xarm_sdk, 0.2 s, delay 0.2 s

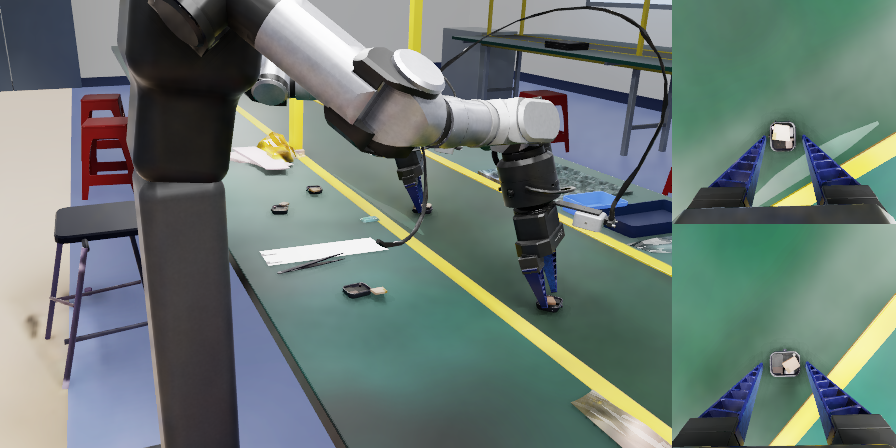R 487 -339 20, 23 -26 -94, -77 -64 -1, 64. L 509 163 17, 29 -18 -94, -53 -85 0, 56. Camera -184 -1137 501, 33 88 -34, 94 -35 0
right.set_servo_cartesian([486.7, -338.8, 20.0, -179.6, -20.3, -50.3])
right.set_gripper_position(523)
left.set_servo_cartesian([509.2, 163.0, 16.7, 180.0, -20.0, -32.2])
left.set_gripper_position(458)

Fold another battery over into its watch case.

right.set_servo_cartesian([484.3, -339.2, 44.2, -179.6, -20.3, -50.3])
right.set_gripper_position(578)
left.set_servo_cartesian([509.8, 164.0, 42.0, 180.1, -20.2, -32.1])
left.set_gripper_position(573)
